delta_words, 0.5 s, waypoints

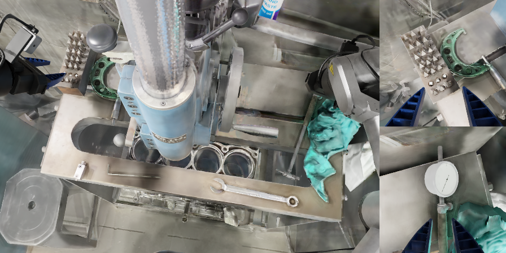R 356 813 361, 12 95 28, 92 0 -39, 26. L -345 732 389, 38 78 50, 80 0 -61, 50. Camera 878, 0 95 31, 100 0 0

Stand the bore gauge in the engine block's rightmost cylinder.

R left 2 down 43 near 2 tipaway 0 close 1 L right 0 open 1
